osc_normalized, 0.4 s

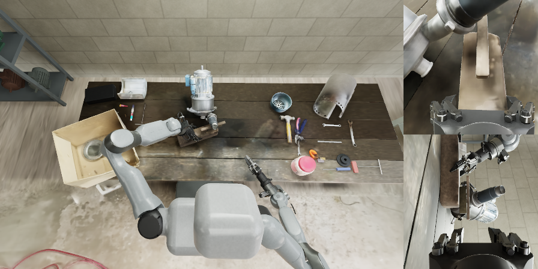R 339 -246 119, 82 57 2, -1 -1 100, 46. L 525 49 44, 20 -54 -82, -94 -35 1, 82. Camera 66 13 1278, 34 2 -94, 1 -100 -1

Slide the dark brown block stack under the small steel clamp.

[0.000, 0.000, 0.000, 0.000, 0.000, 0.000, -0.02, 0.050, 0.017, 0.000, 0.000, 0.000, 0.000, -0.80]
